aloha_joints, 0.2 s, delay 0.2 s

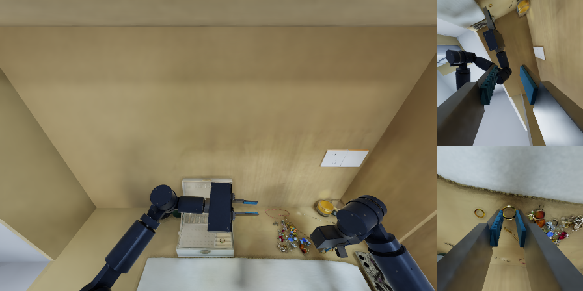R joints 122 -83 69 100 19 -122 21, 435 -421 48, 9 1 -100, -9 100 0, 18. L joints -110 -115 118 -79 -65 63 -91, 477 -126 250, -4 -100 -4, 93 -5 37, 31. Torso joints 556. Base. Camera 145 1 716, 85 0 -52, 0 -100 0
[-1.921, -2.015, 2.066, -1.385, -1.134, 1.101, -1.594, 0.34, 2.128, -1.451, 1.204, 1.750, 0.324, -2.131, 0.369, 0.20, 0.556, 0.000, 0.000, 0.000]

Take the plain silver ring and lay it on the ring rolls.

[-1.921, -2.015, 2.066, -1.385, -1.134, 1.101, -1.594, 0.34, 2.166, -1.592, 1.358, 1.840, 0.515, -2.048, 0.436, 0.13, 0.556, 0.000, 0.000, 0.000]
